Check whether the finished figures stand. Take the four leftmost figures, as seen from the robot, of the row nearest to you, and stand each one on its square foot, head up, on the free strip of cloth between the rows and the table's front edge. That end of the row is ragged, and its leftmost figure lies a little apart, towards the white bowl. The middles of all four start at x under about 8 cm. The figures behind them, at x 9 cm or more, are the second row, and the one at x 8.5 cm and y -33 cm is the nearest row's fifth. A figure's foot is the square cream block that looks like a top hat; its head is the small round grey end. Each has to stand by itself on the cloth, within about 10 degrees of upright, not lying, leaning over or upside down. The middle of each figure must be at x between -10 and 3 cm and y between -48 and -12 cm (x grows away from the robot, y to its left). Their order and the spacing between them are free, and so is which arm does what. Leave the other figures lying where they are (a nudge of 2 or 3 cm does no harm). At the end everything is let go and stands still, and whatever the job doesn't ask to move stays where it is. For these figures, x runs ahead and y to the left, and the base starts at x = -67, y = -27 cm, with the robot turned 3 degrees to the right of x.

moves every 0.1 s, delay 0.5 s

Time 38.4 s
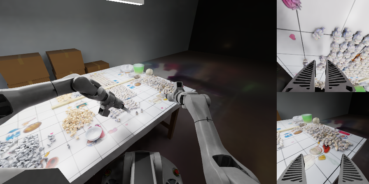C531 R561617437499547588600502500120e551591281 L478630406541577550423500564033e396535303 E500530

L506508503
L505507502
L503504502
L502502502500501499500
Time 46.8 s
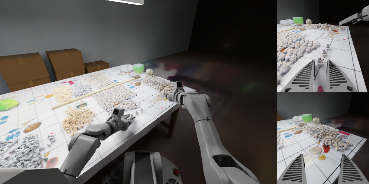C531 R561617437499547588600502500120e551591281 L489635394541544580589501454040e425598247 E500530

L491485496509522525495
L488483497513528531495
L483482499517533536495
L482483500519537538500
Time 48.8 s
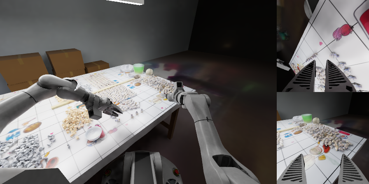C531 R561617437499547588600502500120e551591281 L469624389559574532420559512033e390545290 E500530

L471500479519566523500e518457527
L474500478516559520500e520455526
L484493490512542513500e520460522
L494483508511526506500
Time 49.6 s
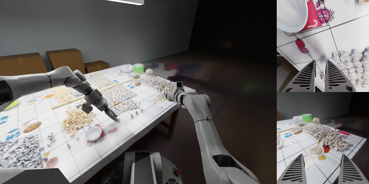C531 R561617437499547588600502500120e551591281 L462632386552585502472514595033e399525308 E500530

L505492507504506500500
L505493505502502499500
L503496503
L502498501
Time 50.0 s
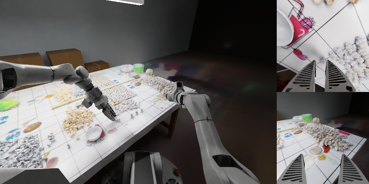C531 R561617437499547588600502500120e551591281 L460631387547588497497504600033e406516314 E500530

L502498500
L502498500
L501498501
hold
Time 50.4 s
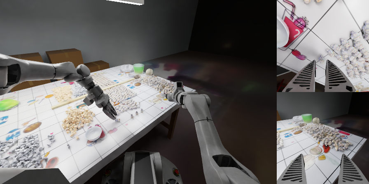C531 R561617437499547588600502500120e551591281 L461630388547588497504501600033e409514316 E500530

hold
hold
L503505500
L505511500500501500500
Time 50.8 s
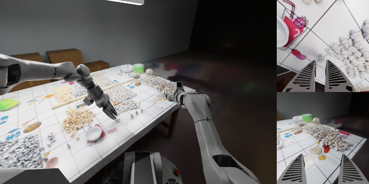C531 R561617437499547588600502500120e551591281 L461630388547588497505501600033e409514316 E500530

L504510499
L502505499
L500502500
hold
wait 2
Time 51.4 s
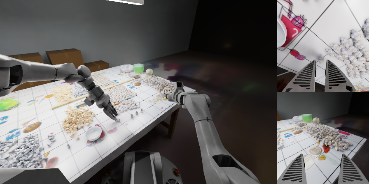C531 R561617437499547588600502500120e551591281 L462631388547588497505501600033e410515316 E500530

L505509500
L508517500
L506514499500501501495
L502506499500501501495
L500501500500500500494
L499501500500500500494
L499501500500500500494
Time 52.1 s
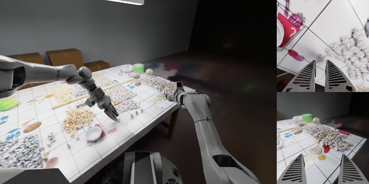C531 R561617437499547588600502500120e551591281 L463634389547588497505501600033e411516317 E500530

L499501500500500500494
L499500500500500500494
L499500500500500500494
L500500500500500500495
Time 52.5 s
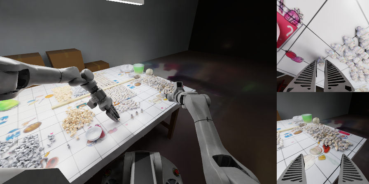C531 R561617437499547588600502500120e551591281 L465636388547588496506501600024e413518318 E500530

L500500500500500500495
L500500500500500500507
hold
hold
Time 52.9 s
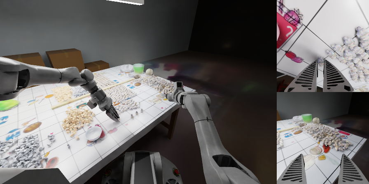C531 R561617437499547588600502500120e551591281 L464636388547588497506501600019e413518318 E500530

hold
hold
L500499500
L500497500
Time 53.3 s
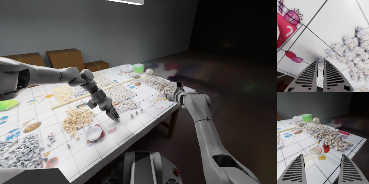C531 R561617437499547588600502500120e551591281 L464636388547588497506501600019e413518318 E500530

L500496500
L500493500500498500500e502488500
L500491500499495500500e501485500
L502485504497487498500
L504485503495479496500
L501488501491468493500
L503486501488460491500
L502489498483454488500
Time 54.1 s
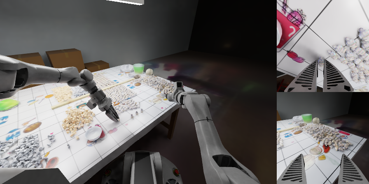C531 R561617437499547588600502500120e551591281 L464636387547588497504502600019e412516317 E500530

L503490496481450485500
L503496493480452483500
L499502491486471489500
L501503492486470488500
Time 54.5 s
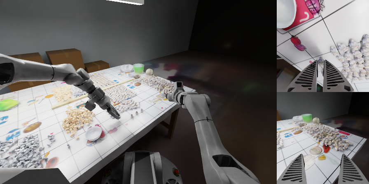C531 R561617437499547588600502500120e551591281 L467630389554584507469512594019e406512313 E500530

L509498496482459480500
L509501494478452475500
L507505494476452472500
L507507494477453470500
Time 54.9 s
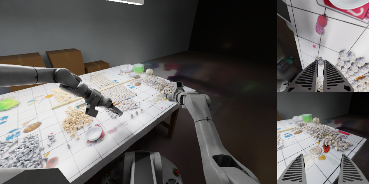C531 R561617437499547588600502500120e551591281 L470625389561575525426542553019e395513303 E500530

L506512494478456469500
L507512494479458467500
L507514494479461465500
L507517492480463463500
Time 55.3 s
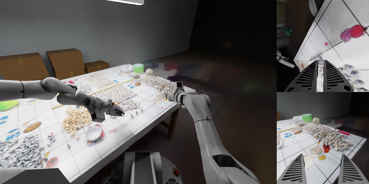C531 R561617437499547588600502500120e551591281 L475623388563565542429571497019e387518294 E500530

L506517493481464461500
L507516493482466459500
L507513493484470459500
L506512494486472459500
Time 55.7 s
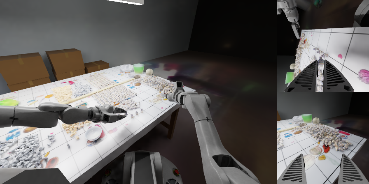C531 R561617437499547588600502500120e551591281 L479624388559551562488582444019e383526287 E500530

L505510495490478466500e511538500
L505510494492483472500e511535498
L503513492493489481500
L503508495496493487500
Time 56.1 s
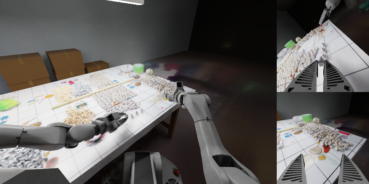C531 R561617437499547588600502500120e551591281 L480628388548539579560551438019e385536288 E500530

L502502499499496494500
L501502498
hold
hold
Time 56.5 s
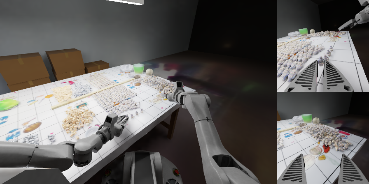C531 R561617437499547588600502500120e551591281 L480631387539531587590509457019e389549289 E500530

hold
L500504501
L500509501
L501509501
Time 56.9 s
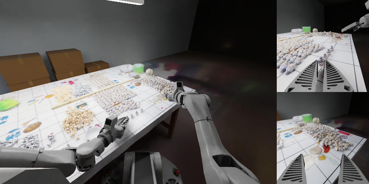C531 R561617437499547588600502500120e551591281 L480632387537530588592502461019e391552289 E500530

L502507500
L501503500500500499522
L501501500500500499522
L501500500500500499513
hold
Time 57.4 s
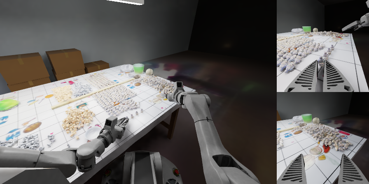C531 R561617437499547588600502500120e551591281 L480634387536530588592501462019e392553289 E500530

hold
hold
hold
hold
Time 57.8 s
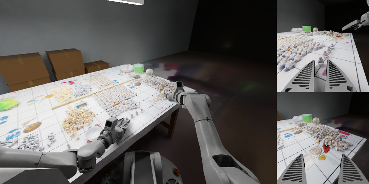C531 R561617437499547588600502500120e551591281 L480636387536529588592501462039e392554289 E500530

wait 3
L499495497
L497491494
L494482489
L492475485
L491470485
L491469486
L492476490
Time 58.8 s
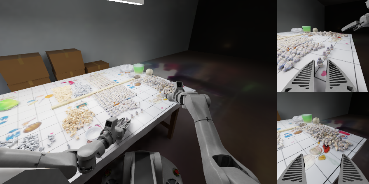C531 R561617437499547588600502500120e551591281 L481634386537529588592500462039e392554289 E500530

L494483493
L496492497
L498497499
hold
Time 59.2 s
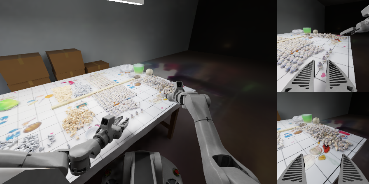C531 R561617437499547588600502500120e551591281 L479625381537529588592499462039e387547284 E500530

hold
hold
hold
hold
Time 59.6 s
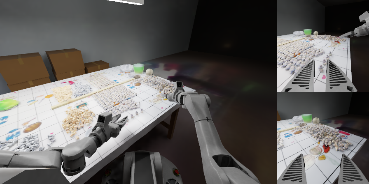C531 R561617437499547588600502500120e551591281 L477619378537529588592499462039e383543281 E500530

hold
hold
hold
hold
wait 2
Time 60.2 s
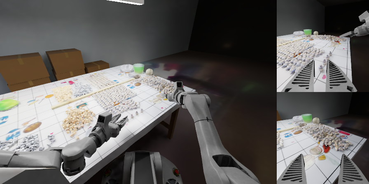C531 R561617437499547588600502500120e551591281 L477619378537529588592500462039e383543281 E500530

hold
hold
hold
hold
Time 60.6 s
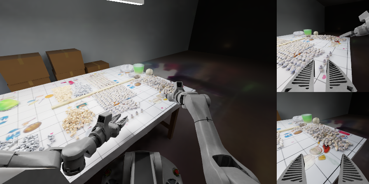C531 R561617437499547588600502500120e551591281 L477619378537529588592500462039e383543281 E500530

done
